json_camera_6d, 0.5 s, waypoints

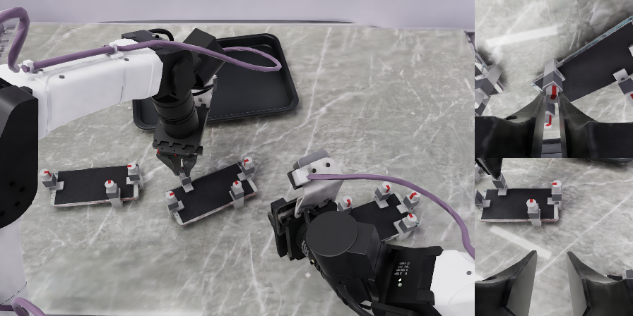R 70 82 682, -42 -50 75, 89 -37 26, 36. L -93 14 765, 4 42 91, 98 16 -11, 14. Camera 711, 0 -57 -82
{"right": {"position": [0.070, 0.082, 0.682], "rotation": [-0.148, -0.783, -0.604, 0.895, -0.366, 0.255], "gripper": 0.036}, "left": {"position": [-0.093, 0.014, 0.765], "rotation": [0.188, -0.892, 0.410, 0.982, 0.156, -0.111], "gripper": 0.014}}

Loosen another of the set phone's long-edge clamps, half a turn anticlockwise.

{"right": {"position": [0.070, 0.082, 0.682], "rotation": [-0.147, -0.782, -0.605, 0.896, -0.364, 0.254], "gripper": 0.036}, "left": {"position": [-0.100, 0.022, 0.772], "rotation": [-0.714, -0.653, 0.251, 0.688, -0.591, 0.422], "gripper": 0.007}}
